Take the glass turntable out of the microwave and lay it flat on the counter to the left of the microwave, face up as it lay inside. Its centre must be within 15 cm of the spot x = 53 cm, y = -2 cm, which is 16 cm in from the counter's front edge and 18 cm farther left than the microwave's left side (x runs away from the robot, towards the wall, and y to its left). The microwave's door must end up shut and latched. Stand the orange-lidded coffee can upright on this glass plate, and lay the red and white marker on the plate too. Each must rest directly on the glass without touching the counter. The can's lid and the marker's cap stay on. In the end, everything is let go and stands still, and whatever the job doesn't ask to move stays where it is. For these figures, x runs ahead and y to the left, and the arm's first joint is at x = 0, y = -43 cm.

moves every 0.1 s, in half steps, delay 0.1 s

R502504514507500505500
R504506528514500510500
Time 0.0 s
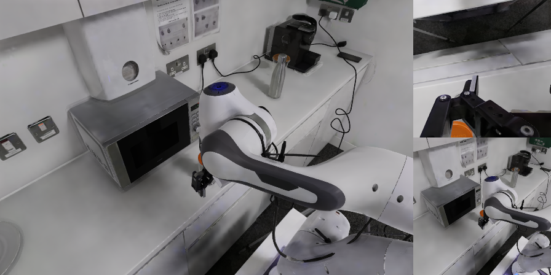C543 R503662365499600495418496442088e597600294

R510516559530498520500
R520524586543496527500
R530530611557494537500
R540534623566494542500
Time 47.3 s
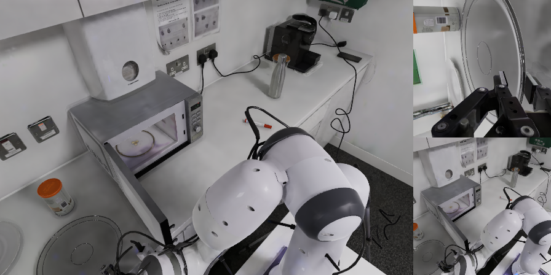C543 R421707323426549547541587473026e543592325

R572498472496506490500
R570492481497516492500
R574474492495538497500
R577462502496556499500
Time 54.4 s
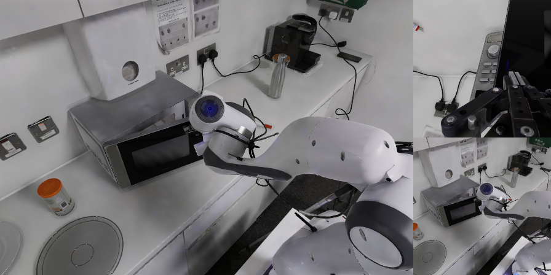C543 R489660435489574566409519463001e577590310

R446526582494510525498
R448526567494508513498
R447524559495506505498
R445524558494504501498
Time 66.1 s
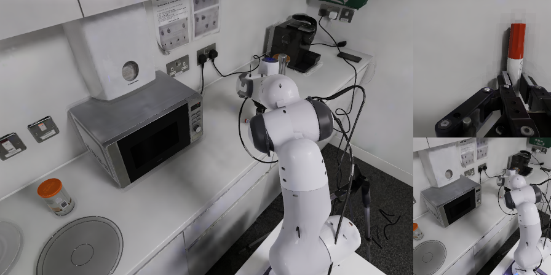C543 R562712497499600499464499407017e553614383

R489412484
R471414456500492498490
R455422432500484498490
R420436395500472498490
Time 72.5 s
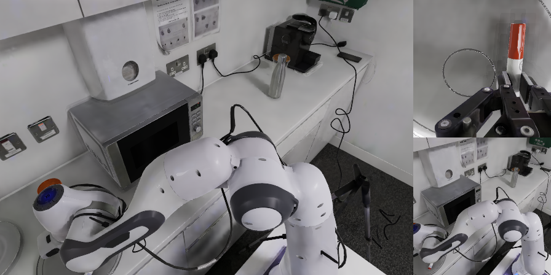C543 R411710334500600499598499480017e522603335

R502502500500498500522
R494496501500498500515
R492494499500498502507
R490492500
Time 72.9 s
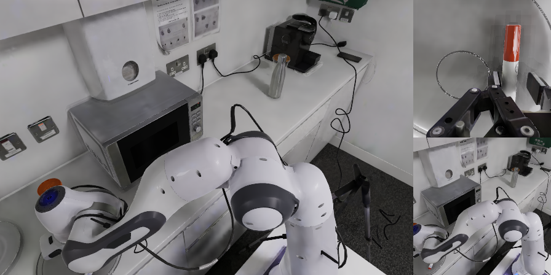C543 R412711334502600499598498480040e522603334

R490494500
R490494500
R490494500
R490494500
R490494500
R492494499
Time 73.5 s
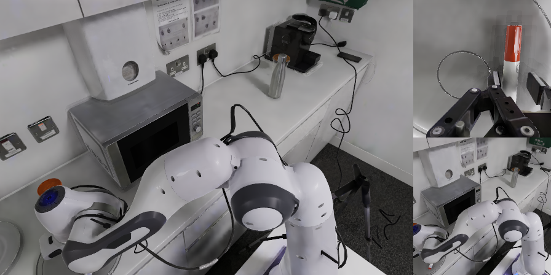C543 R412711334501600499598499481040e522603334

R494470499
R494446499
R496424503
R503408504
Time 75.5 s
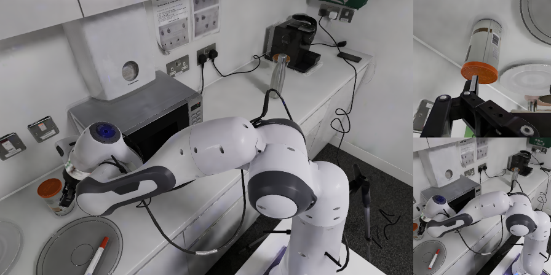C543 R384671371437577507504513401088e533597337

R475518534479550520500
R482516525484538515500
R490514514489524508500
R495512507492516503500
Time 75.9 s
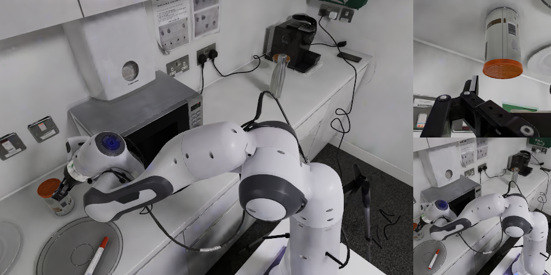C543 R380672377431570517479503402088e530599337

R498512502494510501500
R500512500494506501500
R500512500496506501500
R500514500496504499500
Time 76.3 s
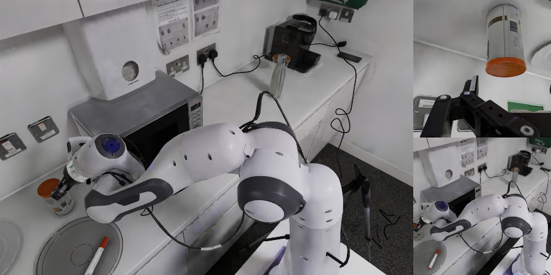C543 R379671377431570519476502403088e529599337

R500514500
R500510500
R500506500
hold
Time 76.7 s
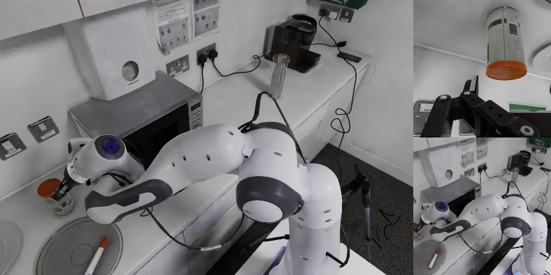C543 R379673377431570519474500403088e528600337

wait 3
R482516503
R466532505
R437560510
R411580516
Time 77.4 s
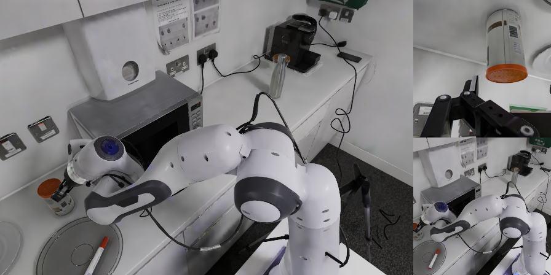C543 R378675377432571518474500403088e526601337

R402584520
R400580522
R414562522
R428544520
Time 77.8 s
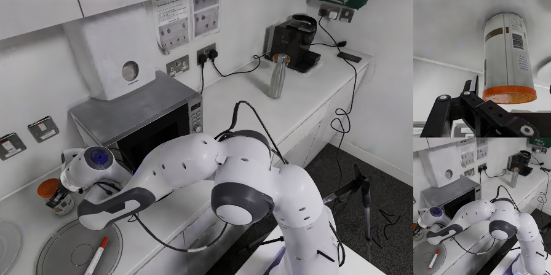C543 R370686379433572518474500403088e517608340

R448522515
R465506510
R479496505
R487494504
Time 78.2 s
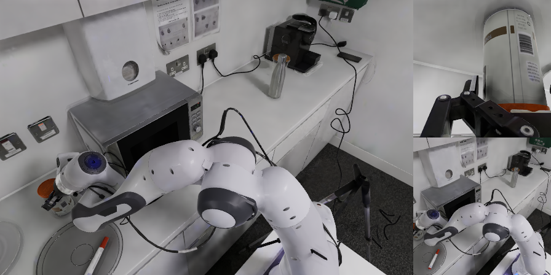C543 R362693381432571518475500403088e510615342

R490496504
R492498503
R494500503500502502460
R496502503500502500460
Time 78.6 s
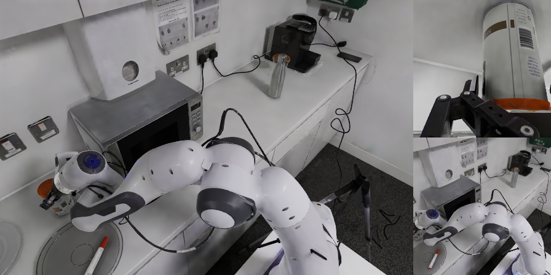C543 R361692381431570518474500403086e509616342

R498502502500500500460
R498500500500500500460
R500500500500500500460
R500500500500500500460
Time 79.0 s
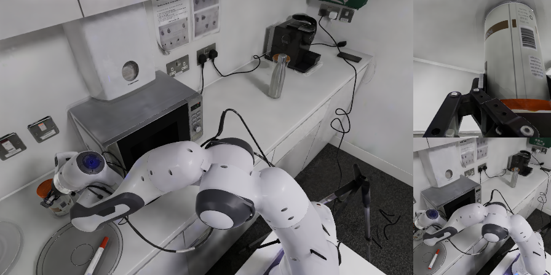C543 R361692381431570519474500403072e509616342

R500500500500500500460
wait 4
R500478500
R500456500
R506436489
R517424479
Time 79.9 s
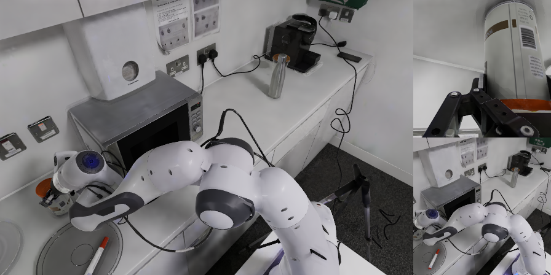C543 R360690381431569519474500403072e509616342

R543428442499494496490
R566438410499488496490
R598452369497482494490
R624464338497478494490
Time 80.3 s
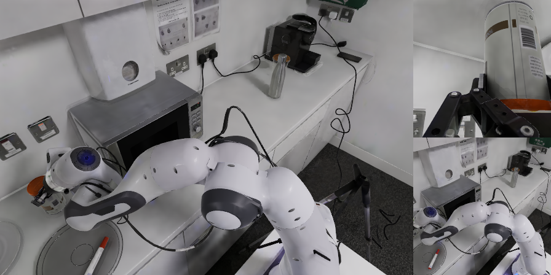C543 R360681375429568517477500403072e513612339

R635468332499478496490
R640470338501478496490
R630480365502482498490
R618490390502484498490
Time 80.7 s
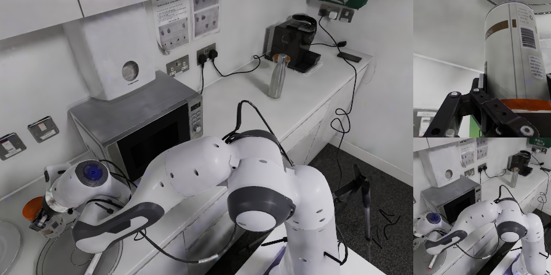C543 R372677351429570508488499401072e524602334

R596514428502490500490
R575534453502494500490
R555548475
R540552487
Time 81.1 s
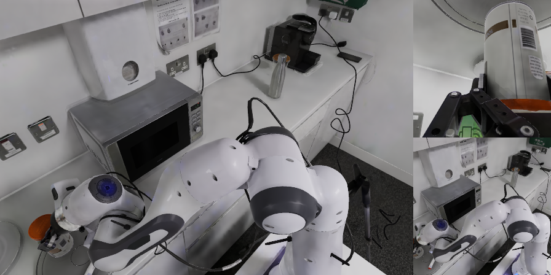C543 R382680339429570505493499400072e531597331

R530540495
R520530499
R514520500
R512516498
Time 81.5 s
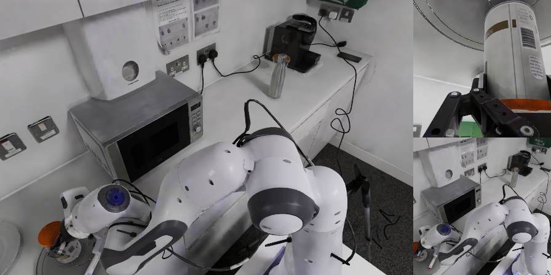C543 R385688338430571505493500400072e530598331

R512508498
R512502496
R513502496
R513502496
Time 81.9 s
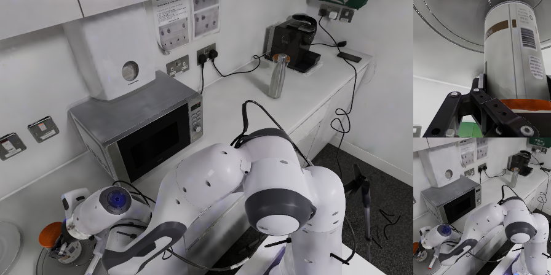C543 R384689338429570505493500400072e529598331

R514502498
R514502498
R514502498
R514502498
R514504498
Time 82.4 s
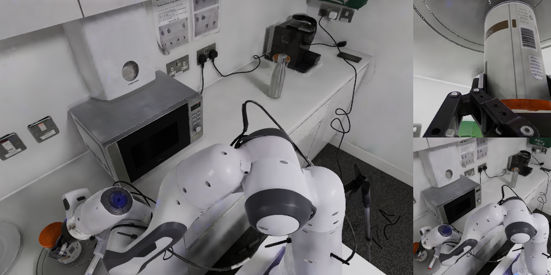C543 R384689338428569505493500400072e529598331

R514504498
R512504498
R510504498
R506504499
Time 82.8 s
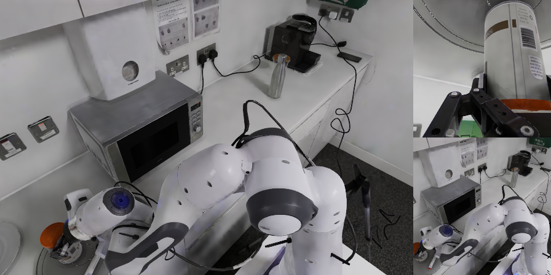C543 R385689338428569505494500400072e530598330

R504504501
R502504502
R500504502
hold
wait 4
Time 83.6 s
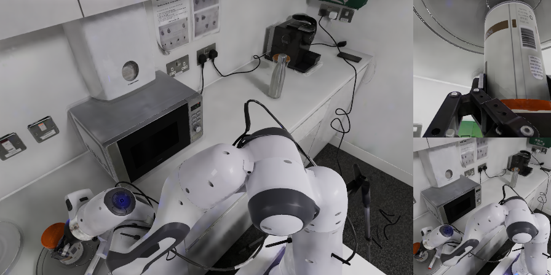C543 R386689338428569505493500400072e530598330

hold
hold
hold
R498502500500500498515
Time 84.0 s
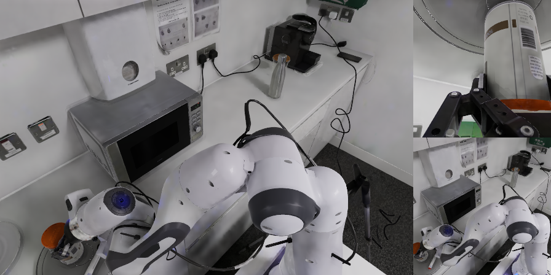C543 R386689338428570505493500400072e530598330

R498502500500500498515
R498502500500500500515
R494494501500500502511
R488486500
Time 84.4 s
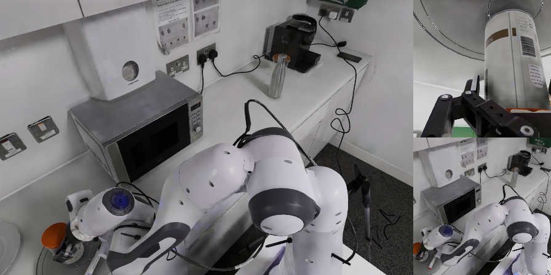C543 R387691338431572505493500400085e530598330

R488482500501500506500
R488484500501500506500
R488484498501500506500
R489488498
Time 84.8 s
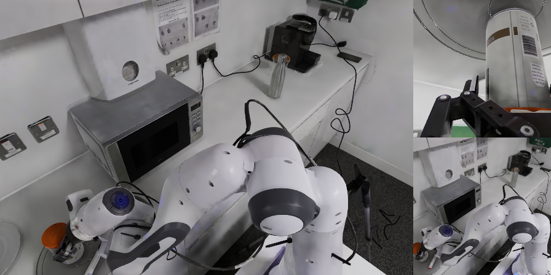C543 R387690338430571505493500400087e530598330

R491492497
R496496499
hold
R514488500
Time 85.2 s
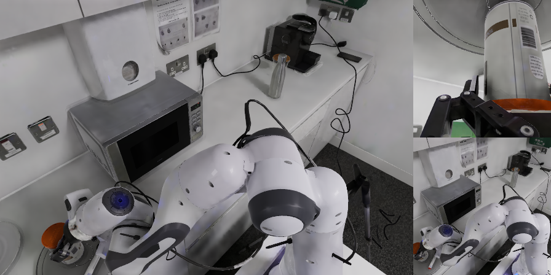C543 R386689338429570505493500400087e530598330

R528474497
R562440496
R596412493
R626392492
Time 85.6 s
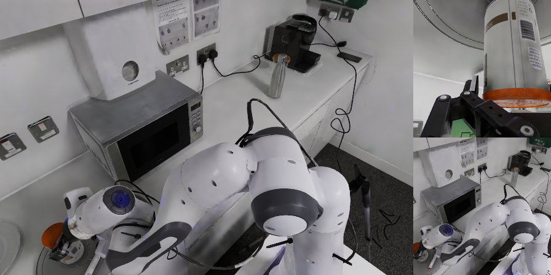C543 R387684338428569505493500400087e534596329

R647384492501498494500
R642396491503496491500
R632412491503496491500
R608442491503496493500
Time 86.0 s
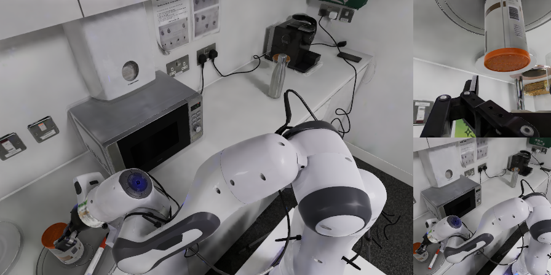C543 R400667337427568505492499400087e551590326

R586466492503496493500
R562490494503496493500
R544506495503496493500
R532512495501496494500
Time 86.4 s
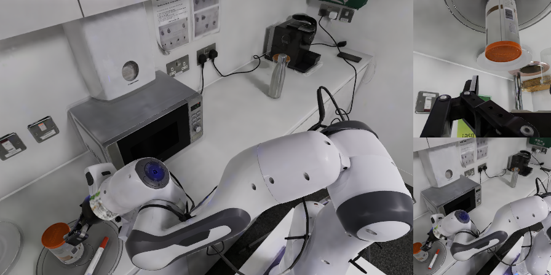C543 R408659337427568506492499400087e564588324

R526514496501496494500
R522512496501496494500
R522510496501496494500
R519506495501496496500
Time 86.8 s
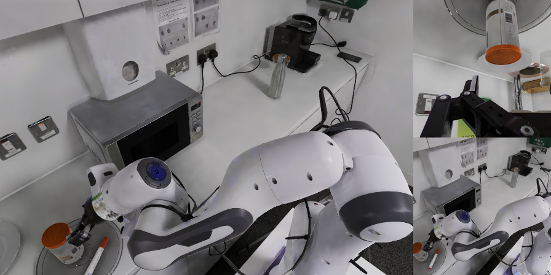C543 R410660337428569505492499400087e565588324

R515502495
R510500496
R506500499
hold
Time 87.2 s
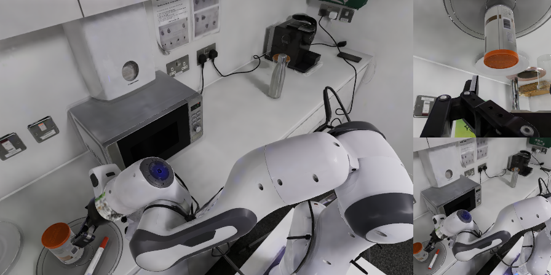C543 R412660336429570504494500400087e567588323

R498500502
R497500505
R494500503
R494500503
R496500501
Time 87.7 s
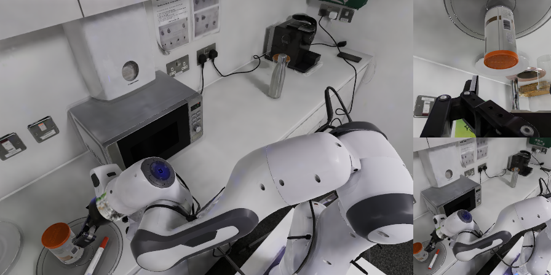C543 R413660336429570504494500400087e567588323

R496500501
R496500501
R496500501
R496500501
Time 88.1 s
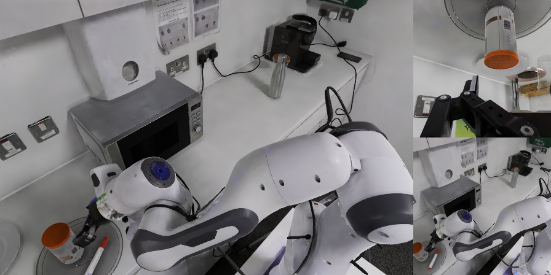C543 R413660336429570505494500400087e567588323

R496500501
R496500501
R496500501
R496500501
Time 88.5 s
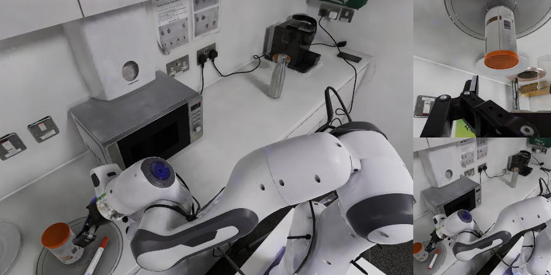C543 R413660336429570505494500400087e567588323

R496500501
R496500501
R496500501
R496500501
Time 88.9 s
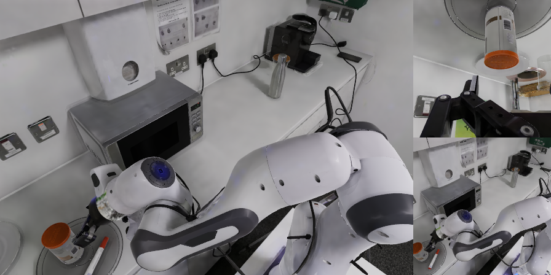C543 R413660336429570505494500400087e567588323

R496500501
done
